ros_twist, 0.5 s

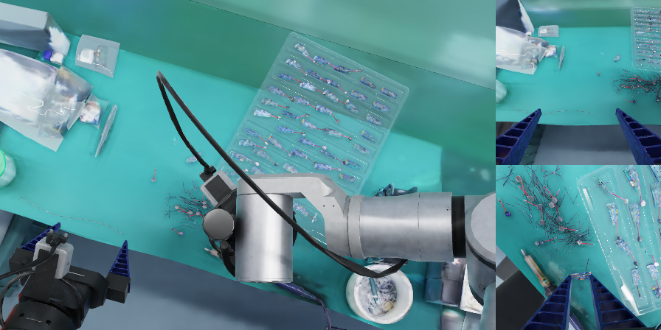R 281 -19 28, 8 8 -99, 74 -68 0, 27. L 244 228 89, 80 -10 -59, -14 -99 -2, 103. Camera 197 -15 1016, 19 2 -98, 12 -99 0

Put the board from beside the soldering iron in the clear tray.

right_twist: {linear: {x: 0.019, y: -0.056, z: 0.033}, angular: {x: 0.01, y: -0.01, z: -0.68}}
right_gripper: {position: 0.000}
left_twist: {linear: {x: 0.000, y: 0.000, z: 0.000}, angular: {x: 0.00, y: 0.00, z: 0.00}}
left_gripper: {position: 0.103}
